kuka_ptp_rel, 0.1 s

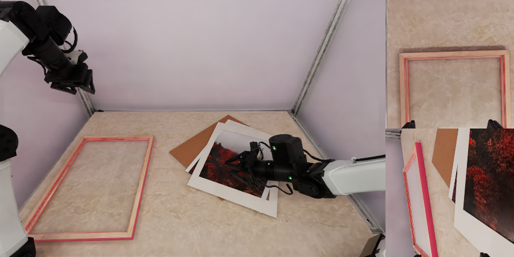R joints 37 86 31 25 -19 70, 282 -123 99, 45 75 -48, -12 -48 -87, 42. L joints -6 116 142 -90 -3 -6, 438 364 303, 44 1 -90, 1 -100 -1, 54. Camera -86 3 579, 77 0 -64, 0 -100 0

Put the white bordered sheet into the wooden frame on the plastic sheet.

R: PTP_REL {A1 -2.87, A2 -2.33, A3 -1.79, A4 -1.01, A5 -2.70, A6 -0.85}
R: GRIP(48.9)
L: GRIP(54.1)
